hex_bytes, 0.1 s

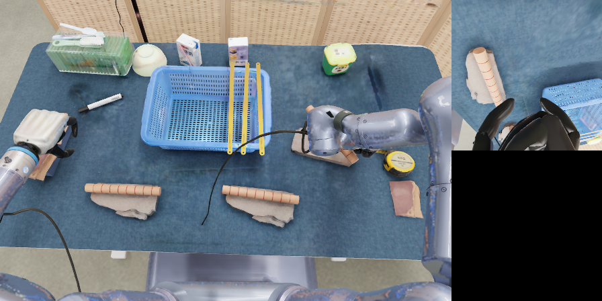R 304 758 399, -43 83 36, 84 22 50, 21, tips -28 98 108, -49 117 133, -46 76 90, -56 72 72, -63 75 50. L -384 665 368, 43 89 12, 10 -18 98, 30, tips 22 95 113, 47 120 135, 39 78 83, 46 78 64, 56 80 46. Camera 826, -1 89 46, 100 2 0

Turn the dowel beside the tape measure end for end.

8158667F388E7C3688F62800800800800800800800800800800800800800800800800800800800800800A0A800800800800800800800800800800800800800800800
